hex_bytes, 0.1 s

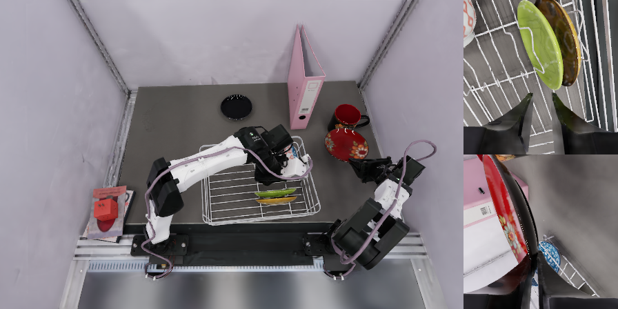R 414 829 422, -10 57 82, 8 82 -56, 7. L 99 784 333, 43 89 -11, -21 -2 -98, 23. Camera 964, -3 88 48, 100 3 0

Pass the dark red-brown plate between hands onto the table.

8808AD8497EE843826FFF7FE80A8047F08017EFBE0
